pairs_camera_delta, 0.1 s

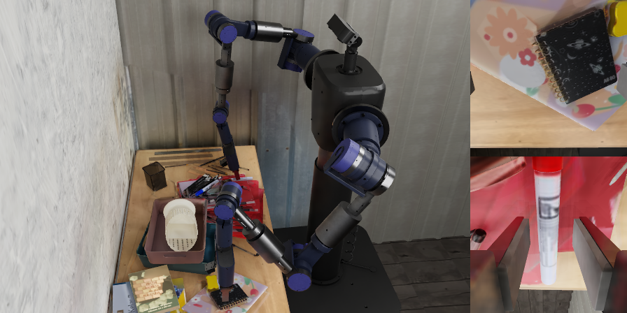R 9 81 2173, 23 78 58, -13 -57 81, 26. L -34 398 1527, -2 81 58, -10 -58 81, 90. Camera 1333, 0 -83 -56

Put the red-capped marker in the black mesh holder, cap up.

R: position x=+0 y=+2 z=+2 rotation rx=-0.2 ry=+0.0 rz=+0.1 grip=-1 | L: position x=+2 y=+2 z=+1 rotation rx=+0.0 ry=+0.0 rz=-0.1
